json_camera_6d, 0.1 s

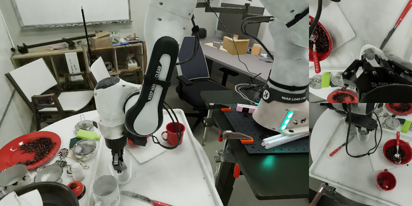R -129 234 689, 0 86 50, 9 50 -86, 38. Camera 626, 0 -86 -51
{"arm": {"position": [-0.129, 0.234, 0.689], "rotation": [0.996, -0.045, 0.073, 0.086, 0.502, -0.860], "gripper": 0.038}}

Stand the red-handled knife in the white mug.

{"arm": {"position": [-0.126, 0.208, 0.674], "rotation": [0.996, -0.051, 0.070, 0.086, 0.502, -0.861], "gripper": 0.038}}
